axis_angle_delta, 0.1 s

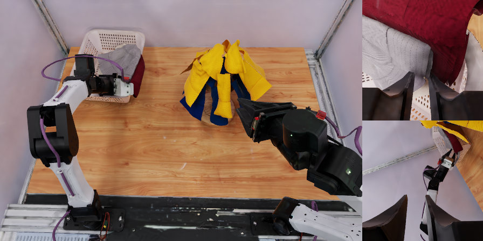R 207 -135 391, 89 34 -31, -35 6 -94, 25. L 492 284 96, 53 -50 -68, -78 1 -62, 20. Camera -161 -6 962, 50 3 -87, 3 -100 -2

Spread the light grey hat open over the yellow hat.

right position: 0.0 0.0 0.0; gripper: 2.6
left position: -0.4 -0.3 2.7; rotation: -0.37 -0.89 0.27 11.3; gripper: 0.4
